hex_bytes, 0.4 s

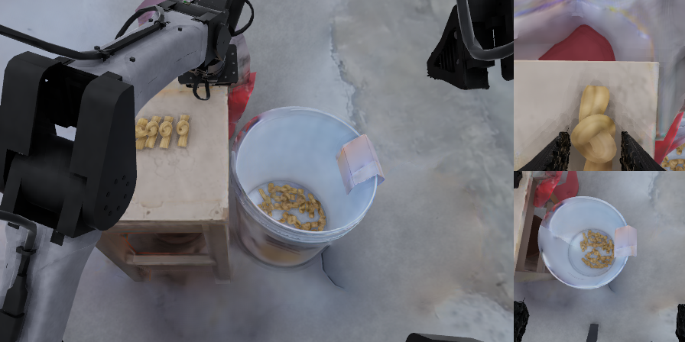R 233 242 256, -9 87 48, 99 1 17, 94. L -58 539 495, -7 86 51, 99 2 11, 34. Camera 553, 6 88 47, 100 -7 0

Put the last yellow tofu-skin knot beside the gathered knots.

8008008008008008000008048057F5808807817B14
